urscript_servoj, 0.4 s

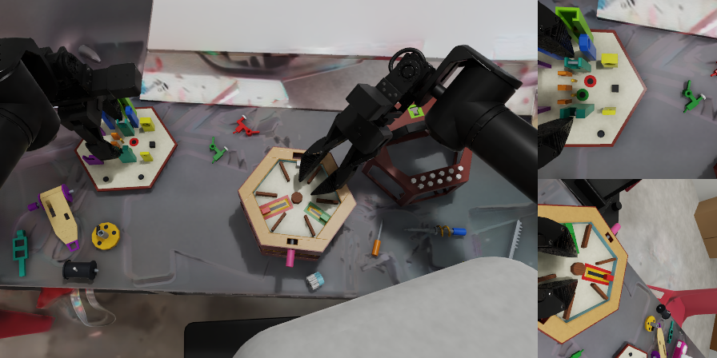R joints -54 -27 69 -59 -18 -17 84, 391 -28 145, -46 63 -63, 81 58 -1, 28. L joints -63 40 -78 -50 0 8 -68, 532 341 69, -2 -17 -98, -100 -2 3, 73. Camera 151 56 914, 31 -2 -95, -5 -100 0
servoj([-0.9434, -0.4734, 1.2011, -1.0310, -0.3159, -0.2977, 1.4685]) # right
rq_move(178) # right
servoj([-1.0971, 0.7009, -1.3620, -0.8683, 0.0018, 0.1363, -1.1797]) # left
rq_move(54) # left

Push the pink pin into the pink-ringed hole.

servoj([-0.9369, -0.6075, 1.2422, -1.3722, -0.1755, -0.2382, 1.3429]) # right
rq_move(174) # right
rq_move(169) # left
